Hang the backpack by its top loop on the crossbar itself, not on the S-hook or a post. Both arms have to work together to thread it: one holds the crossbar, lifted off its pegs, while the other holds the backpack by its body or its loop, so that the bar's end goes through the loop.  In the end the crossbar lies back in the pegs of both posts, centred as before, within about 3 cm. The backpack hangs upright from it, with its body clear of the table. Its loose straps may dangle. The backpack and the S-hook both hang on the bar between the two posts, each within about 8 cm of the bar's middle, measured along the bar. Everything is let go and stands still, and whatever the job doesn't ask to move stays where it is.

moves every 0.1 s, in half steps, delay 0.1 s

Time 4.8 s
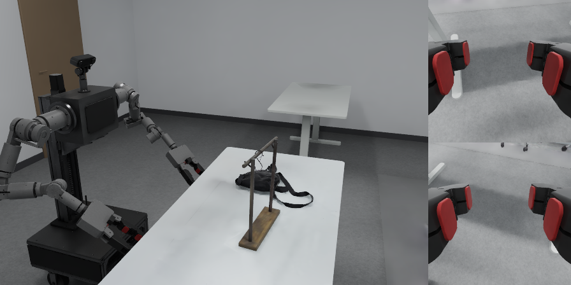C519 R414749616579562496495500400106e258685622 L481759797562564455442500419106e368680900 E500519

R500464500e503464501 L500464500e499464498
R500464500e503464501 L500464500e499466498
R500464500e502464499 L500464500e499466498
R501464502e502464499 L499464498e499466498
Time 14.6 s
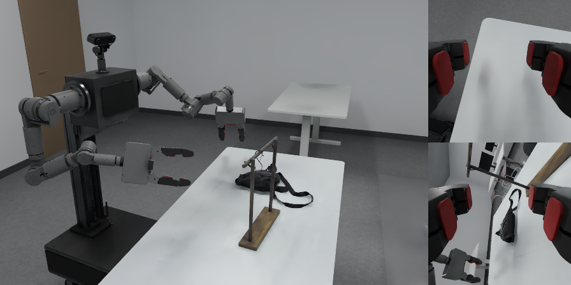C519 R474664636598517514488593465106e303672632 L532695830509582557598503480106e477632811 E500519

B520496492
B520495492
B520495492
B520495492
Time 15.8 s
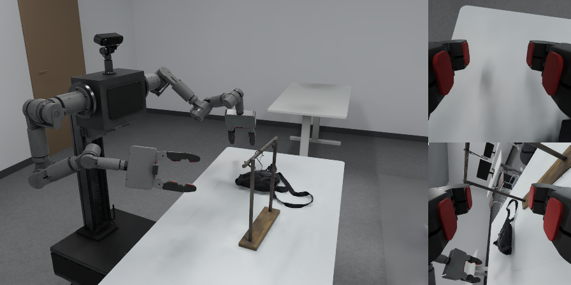C519 R481664622598517510487593465106e310672625 L547695814511582556597503476106e492632797 E500519

B520495492
B520496492
B520496492
B520496492
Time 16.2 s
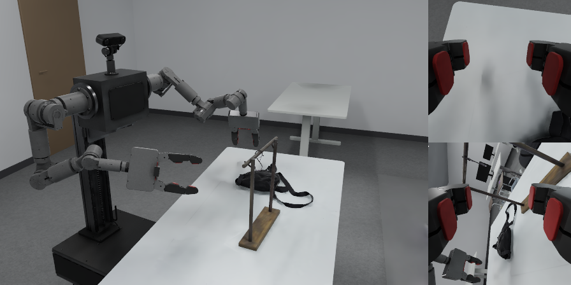C519 R484664617598517508486593465106e313672623 L552695808512582556597503475106e497632792 E500519

B520496492
B520496492
B520496492
B519496492
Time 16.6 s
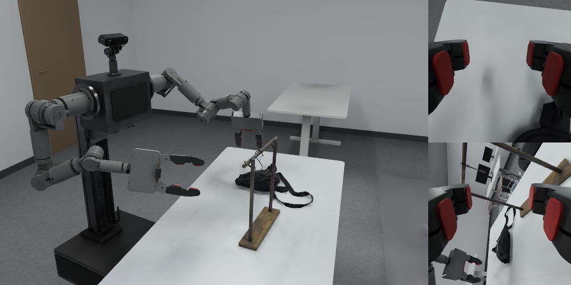C519 R486664612598517507486593466106e315672620 L557695802513582556596503473106e502632787 E500519

B519495492
B519495492
B520495492
B520496492
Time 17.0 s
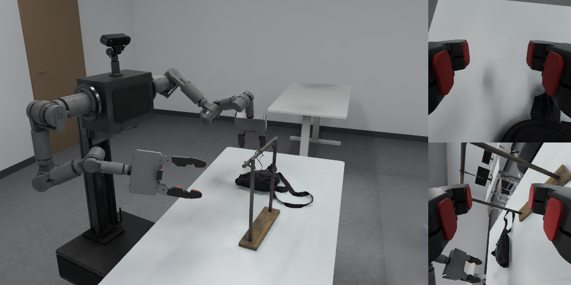C519 R488664607598517506485593466106e317672618 L562695796514582556596503472106e506632782 E500519

B520496492
B520496492
B520496492
B520496492
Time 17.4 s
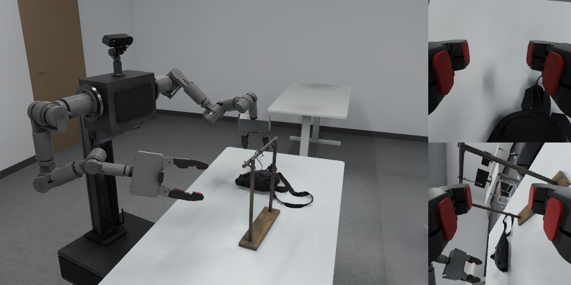C519 R490664602598517504485593466106e320672615 L568695789515582556596503471106e512632776 E500519

B520496492
B520496492
B520496492
B520496492
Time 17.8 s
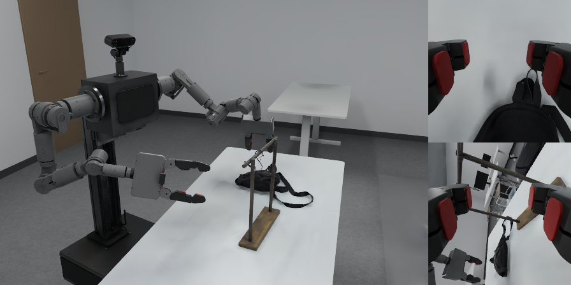C519 R492664597598517503485593466106e322672613 L572695784515582555595503469106e516632771 E500519

B520495492
B520495492
B520495492
B520496492
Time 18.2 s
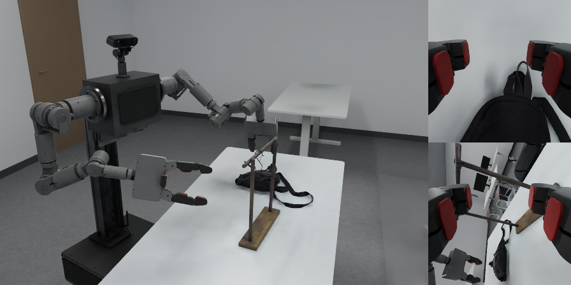C519 R494664592598517501484593467106e324672610 L576695778516582555595503468106e520632766 E500519

B520496492
B520496492
B520496492
B520496492
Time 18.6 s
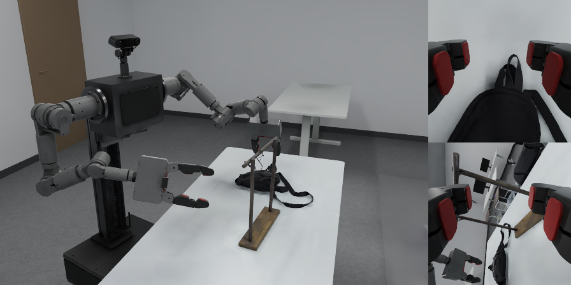C519 R496664587598517500484593467106e326672608 L581695772517582555594503467106e524632760 E500519

B520496492
B520496492
B520496492
B520496492
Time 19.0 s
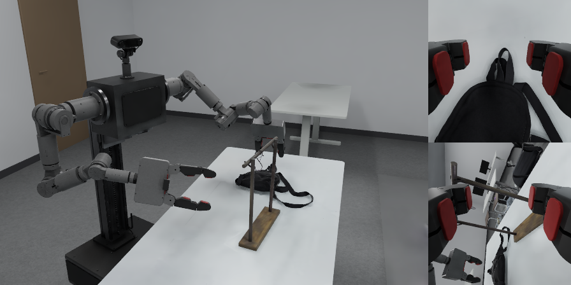C519 R498664582598517499483593467106e329672605 L585695766518582555594503465106e529632755 E500519

B520496492
B515497495
B510497496
B506498498
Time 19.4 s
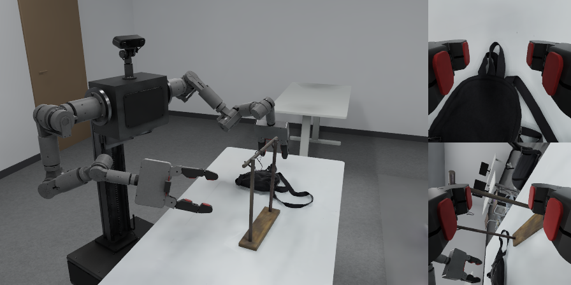C519 R500664578598517497483593467106e330672603 L589695760518582554593503464106e532632751 E500519

hold
hold
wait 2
L500534517500500500492
L500568534500500500492
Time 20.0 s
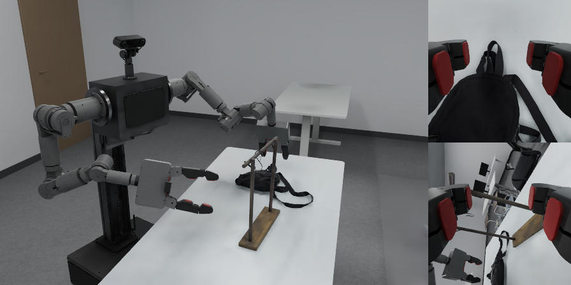C519 R500664578598517497483593467106e331672602 L590698760519582554593503464083e532634752 E500519

L499578543
L501574539500498500490
L501560529500498500494
L501550519500500500514
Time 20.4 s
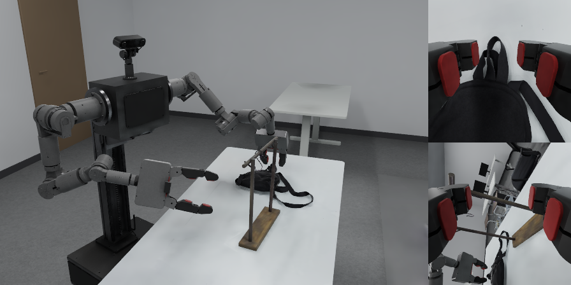C519 R500664577598517497483593467106e331672602 L590714768518582554593503464083e529641758 E500519

L502540513500500500495
L503536510500500500512
L502520506500500500460
L501506502500500500460
